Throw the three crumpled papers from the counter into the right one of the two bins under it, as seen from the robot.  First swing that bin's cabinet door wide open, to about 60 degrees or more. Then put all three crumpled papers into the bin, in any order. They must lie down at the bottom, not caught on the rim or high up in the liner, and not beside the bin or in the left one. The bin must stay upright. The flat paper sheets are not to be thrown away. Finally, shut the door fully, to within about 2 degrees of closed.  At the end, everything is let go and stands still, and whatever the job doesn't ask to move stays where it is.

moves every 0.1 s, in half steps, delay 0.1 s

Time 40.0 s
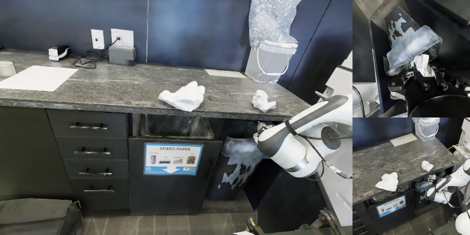C532 R623621418500561579415457532039e643504323

R514520578523504504490
R510520580525502499490
R503518585526500494490
R499514591527498492490
R495512579522500491490
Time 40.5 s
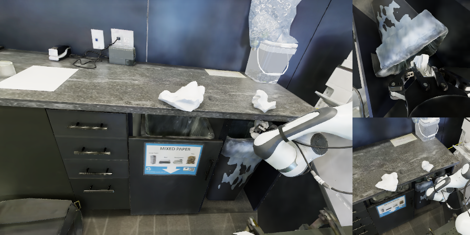C532 R624623432498551586414455525039e643517325

R492512572522500489490
R488508563519498488490e468572517
R490506557518498486490
R493504548516498487490
R495504541515500488490
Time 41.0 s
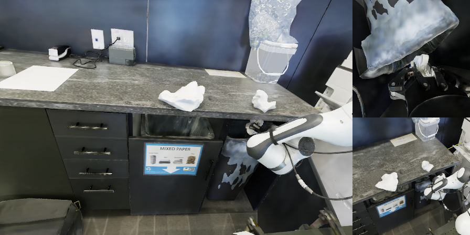C532 R623624440498544590411458519039e640525327

R493504537513500490490
R492502533512500491490
R491502532512500491490
R490502530512500491490
R491502525510500492490
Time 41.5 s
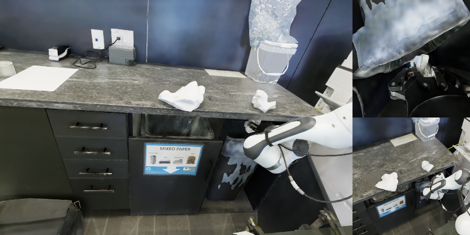C532 R623624445499540592409461516039e638530327

R490502519509500494540
R492500514507500495540
R494500511506500498540
R493500509506502498540
R492500507506502498531
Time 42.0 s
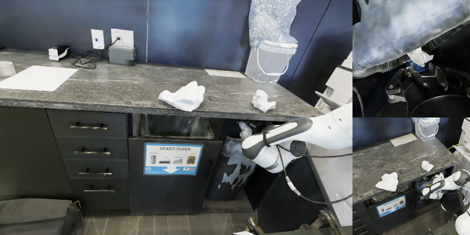C532 R623624446499539592409462515072e636533328

R493502505504502499521
R495502504504502499511
hold
R504500500
R506500500
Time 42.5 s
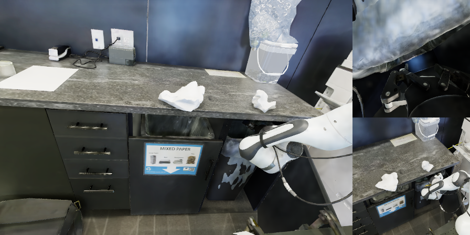C532 R621625447500536593409462515088e635534328

R506500498
hold
hold
hold
hold
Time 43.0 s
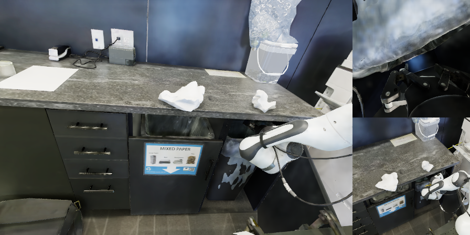C532 R622625447501536593409462515088e635534328

hold
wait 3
R505494470494490496500
R513490441490482491500
R517486416487474488500
R520478398486470486500
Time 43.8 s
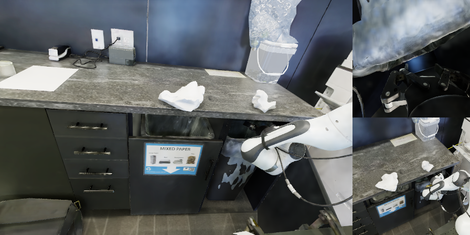C532 R623625443498538592406467511088e638530327

R518472388484470487500
R511470386482470488500e579398450
R496452375478470483500e562368450
R484436367474468478500
R468416364470470473500
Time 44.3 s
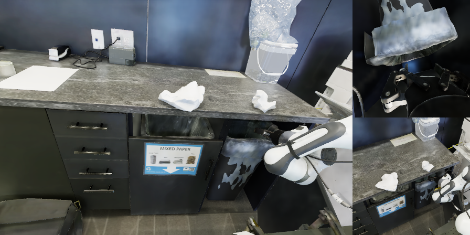C532 R629620425490546588403478500088e646513321

R457400364465472471500
R449384376465478471500
R447376386465484471500
R442368407470494473500
R440364425473500474500
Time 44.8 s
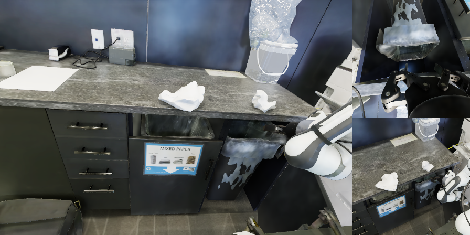C532 R624600409492559581400493495088e639483315

R439362449477506479500
R436362469480508482500
R437366497482508488500
R436374517484506493500
R437384537488502496500
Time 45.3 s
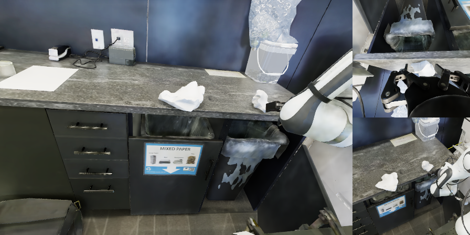C532 R615571410506565576400503505088e615456302

R439394552489500498500
R456434541489496500500
R467470526491494499500
R484504508490492497500
R494522500490492497500
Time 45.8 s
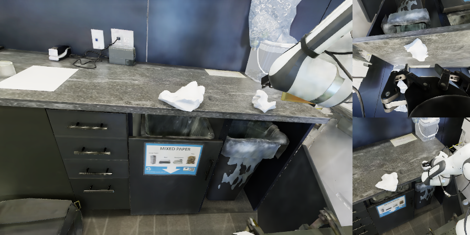C532 R610557415508565576400502508088e605448292

R491524499490492497500
R487524501490492497500
R488518503493492498500
R491512506496494500500
R492506507
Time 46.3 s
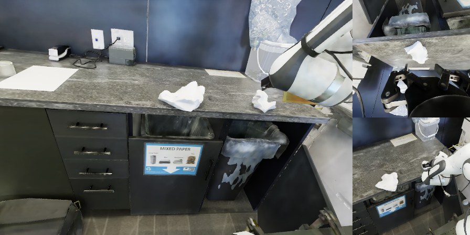C532 R609559415506568573400504505088e605448292

R494502507
R497500503
R499500503
hold
hold
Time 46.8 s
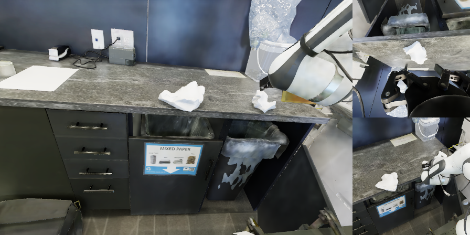C532 R608560416505568573400504504088e605448293

hold
hold
hold
R499520520502498499500
R501542540502496499500
R502560559502494499500
